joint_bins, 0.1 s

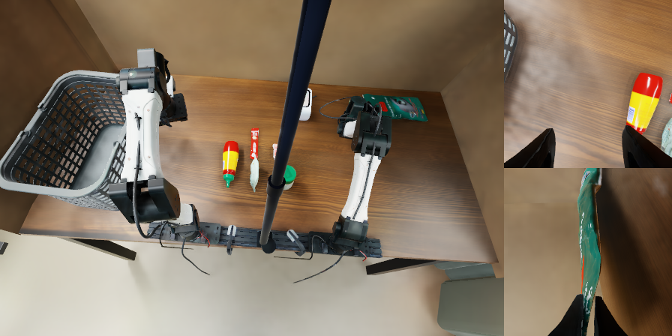R joints -8 149 90 45 48 103, 585 -459 49, 54 -83 -16, -6 15 -99, 10. L joints 12 78 90 -80 2 -6, 278 302 280, 38 4 -92, 28 -96 7, 46. Camera -188 46 881, 47 2 -88, 8 -100 2

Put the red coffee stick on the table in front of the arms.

128 128 129 127 128 128 0 131 127 130 126 127 128 115
